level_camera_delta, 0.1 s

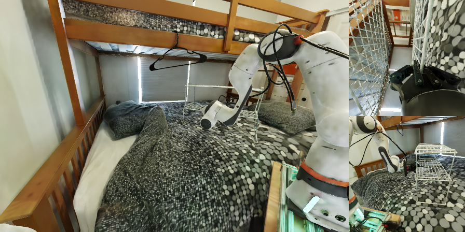R 362 320 1009, 49 3 87, 0 100 -4, 6. Camera 509, 1 35 94, 100 -3 0

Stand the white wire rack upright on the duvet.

R501477498504501498494
